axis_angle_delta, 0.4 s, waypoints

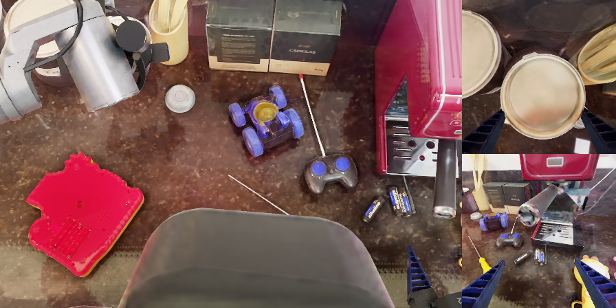R 238 -314 124, 92 27 -28, 28 -96 -1, 103. L 516 205 112, 52 12 -85, 22 -98 0, 101. Camera 61 -13 931, 34 2 -94, 7 -100 0

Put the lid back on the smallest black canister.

left position: 0.9 0.7 -0.5; rotation: 0.28 0.50 0.82 0.3; gripper: 9.4
